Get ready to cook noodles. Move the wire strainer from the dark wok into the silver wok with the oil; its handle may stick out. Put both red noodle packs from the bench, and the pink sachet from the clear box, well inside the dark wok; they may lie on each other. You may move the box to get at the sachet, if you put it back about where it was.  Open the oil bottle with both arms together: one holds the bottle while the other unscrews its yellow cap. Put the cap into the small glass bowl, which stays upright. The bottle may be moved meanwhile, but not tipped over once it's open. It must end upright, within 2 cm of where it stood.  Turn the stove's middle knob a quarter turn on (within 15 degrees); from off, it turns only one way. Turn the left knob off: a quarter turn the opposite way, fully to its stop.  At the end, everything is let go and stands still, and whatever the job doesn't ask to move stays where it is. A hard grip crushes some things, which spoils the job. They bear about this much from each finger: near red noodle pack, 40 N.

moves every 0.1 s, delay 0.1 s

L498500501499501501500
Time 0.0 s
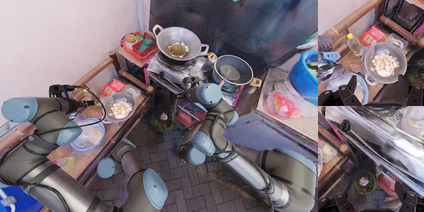C567 R549646331497588547600498508087 L400644311495588547599498515087

L492499506497505502500
L483499513495512504500
L474499521492518506500
L467503528490523508500
L462507535488527509500
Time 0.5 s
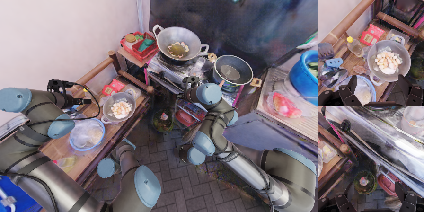C567 R549646331497588547600498508087 L393644316497591541600504499087

L457514542487532509500
L455520547486535508500
L456528551485536508500
L458534553486536507500
L462539554486535506500
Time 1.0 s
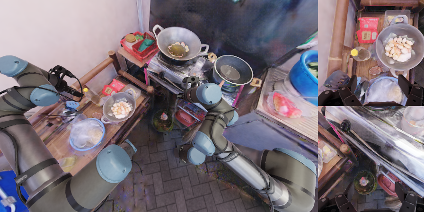C567 R549646331497588547600498508087 L374652336501598521585510449087

L466541551487534504500
L473542546488530503500
L479539538491526502500
L486531530493519502500
L491519519496512501500
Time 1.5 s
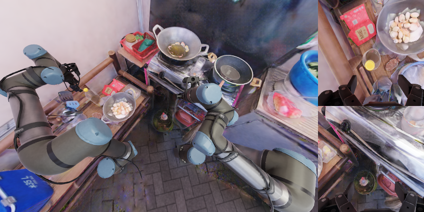C567 R549646331497588547600498508087 L361670356501600503551502414087

L496508509498505501500
L499502502
hold
hold
hold
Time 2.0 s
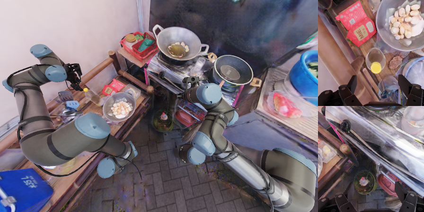C567 R549646331497588547600498508087 L359674360500600500545500411087

R497499501
R487497505500498501500
R471494512500495503500
R453491519500492505500
R438489524501490507500
R424488529501488508500
R410489532502485509500
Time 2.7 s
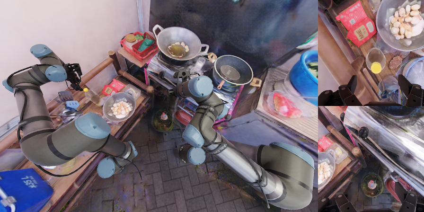C567 R531642337487588547598505518087 L359674360500600500545500411087

R399491536502483509500
R389493537503481510500
R382497538504480511500
R376502537506479513500
R373508535507478513500
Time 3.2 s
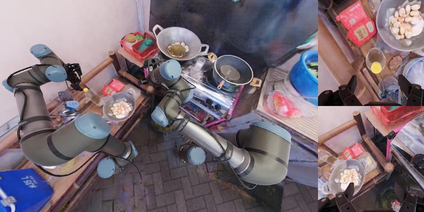C567 R483639353461581543587518545087 L359674360500600500545500411087

R372515531508477513500
R374522527510477513500
R379529522511477513500
R386535516512477513500
R394541510513477513500
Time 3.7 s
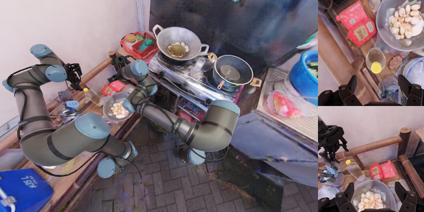C567 R427647366431564534561525575087 L359674360500600500545500411087

R404547504513478513500
R415550499514479512500
R426552494514481512500
R438553490514483511500
R449552487512485510500
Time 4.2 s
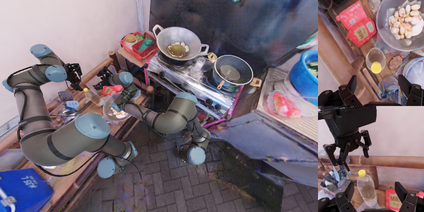C567 R387668366411542519528515595087 L359674360500600500545500411087

R460549485511486509500
R469543485510488508500
R478536487508491507500
R485527490506494505500
R491518494504496503500
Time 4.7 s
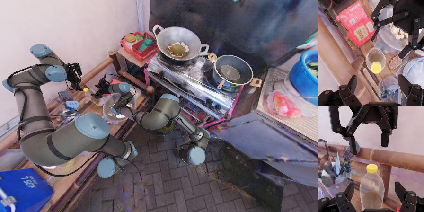C567 R372687360404528508509502600087 L359674360500600500545500411087

R496508497
R499502499
hold
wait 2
R490503502
R470508505
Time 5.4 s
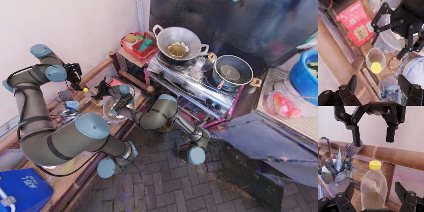C567 R370690359404526506506500600087 L359674360500600500545500411087

R452513507
R456514505
R476509503
R494505501
hold
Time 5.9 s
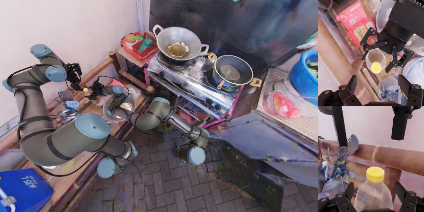C567 R356694361404526506506500600087 L359674360500600500545500411087

hold
hold
R500501501500500500460 L500500500500500500461
R500501500500500500460 L500500500500500500461
R500501500500500500460 L500500500500500500461
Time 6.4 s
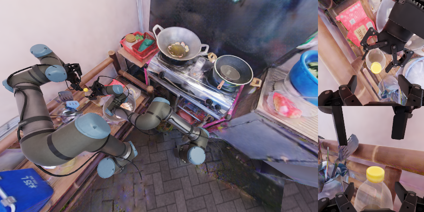C567 R356694361404526506506500600080 L359674360500600500545500411079

R500500500500500500460 L500500500500500500477
R500500500500500500460 L500500500500500500494
R500500500500500500460
R500500500500500500460
hold
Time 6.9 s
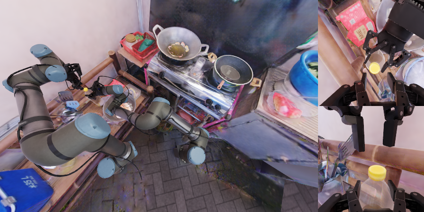C567 R356694361404526506506500600062 L359674360500600500545500411048

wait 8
L499513502
L498537503
L498547503
L499533501
L499511501
hold
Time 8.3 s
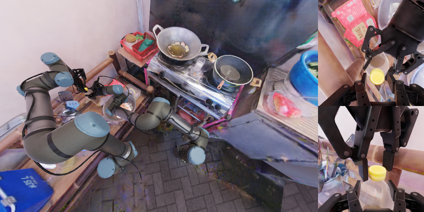C567 R356694361404526506506500600062 L359686360500600500545500411048

hold
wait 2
L500500500500500500460
L500500500500500500460
L500500500500500500460
L500500500500500500468
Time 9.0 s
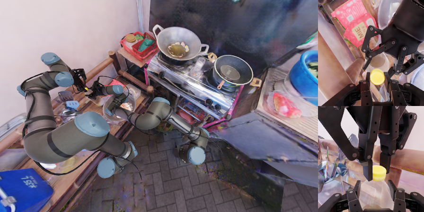C567 R356694361404526506506500600062 L359686361500600500545500411032

L500500500500500500468
L500500500500500500468
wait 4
L500500500500476500490
L500499500500452500490
L500499500500434500490
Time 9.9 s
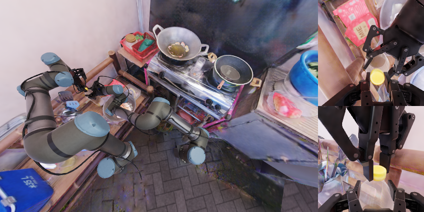C567 R356694361404526506506500600061 L359686361500600500558500418032

L500499500500434500490
L499498501500434500490
L499498501500434500490
L499498501500434500490
L499498501501434501490
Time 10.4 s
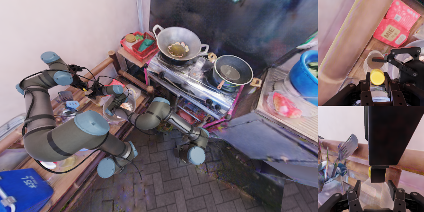C567 R356694361404526506506500600061 L359686360501600499600500509032

L498498501500434501490
L498498500500434500490
L498499500500434500490
L499500499500433500490
L498500499500434500490
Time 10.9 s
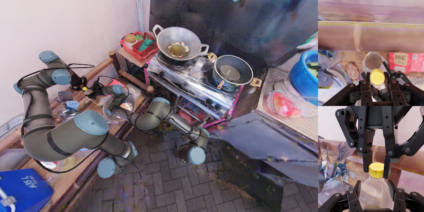C567 R356694361404526506506500600061 L359685361500600500543500590032

L498500499500434500490
L498499499500434500490
L499499499500433500490
L499499499500433500490
L499499499500434500490
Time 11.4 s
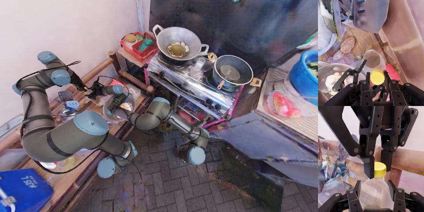C567 R356694361403526506506500600061 L359685361501600500443501582032

L499494499500458500490
L499490499500482500490
L499488499
L499488499
L500490499
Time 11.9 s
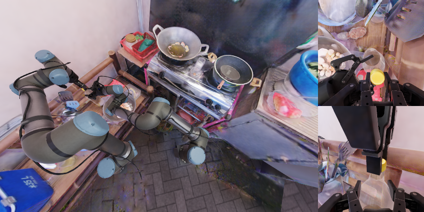C567 R356694361403526505506500600061 L359682361501600500412501548032

L500490499
L500491499
L500491500
L500492500
L500493500
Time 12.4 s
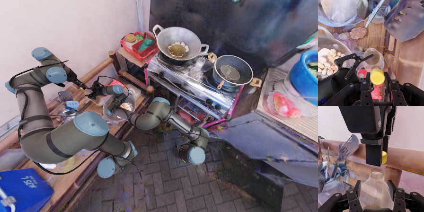C567 R356694361403526505506500600061 L359678361501600500412501548032

L500495499
R500501501499501500527 L500495499
R500501501499501500527 L500495499
R500501501500500499527 L500495499
R500501500500500499522 L500495499
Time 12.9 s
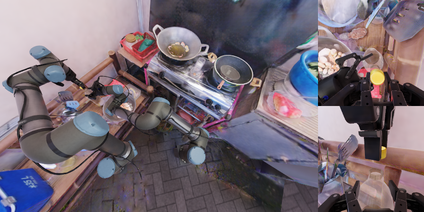C567 R356694361404526506506500600072 L359676361501600500412501548032

R500500500500500500510 L500495499
R500497501 L500495499
R500498500 L500496499
L500496499
L500496500
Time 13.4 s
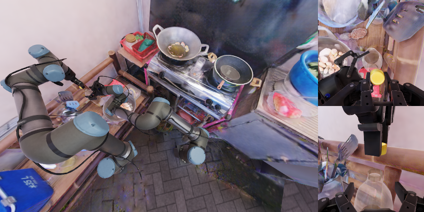C567 R356694361404526506506500600087 L359675361501600500412501548032

L500495500
L500496499
L500496499
L500496499
L500496499
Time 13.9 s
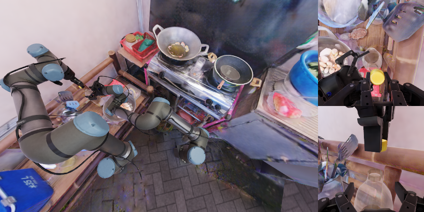C567 R356694361404526506506500600087 L359673361501600500412501548032

L500497499
L500498499
hold
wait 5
R508496500
R528488499
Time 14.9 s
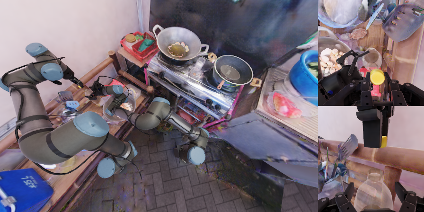C567 R356695361404526506506500600087 L359672361501600500412501548032

R547479498
R546478497
R525486498
R507494500
R500497501
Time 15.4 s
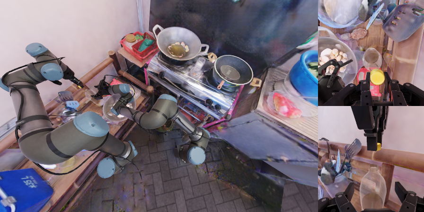C567 R370689360404526506506500600087 L359672361501600500412501548032

hold
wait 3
R501499502500501499500
R503498505497503498500
R506497511493507495500
R510496516488511493500
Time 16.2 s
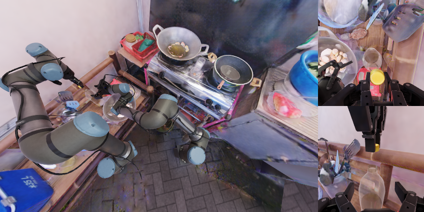C567 R371688361404528507508502600087 L359672361501600500412501548032

R515496522485514491500
R521495525482518490500
R528495527481522488500
R537495528480525487500
R546495527479528486500
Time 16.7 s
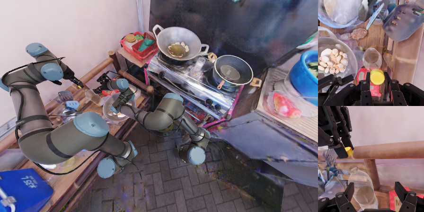C567 R380686372414546523536523590087 L359672361501600500412501548032

R556495526479531486500
R567493523481534485500
R577492520483535485500
R585489516485537485500
R593487512488538486500
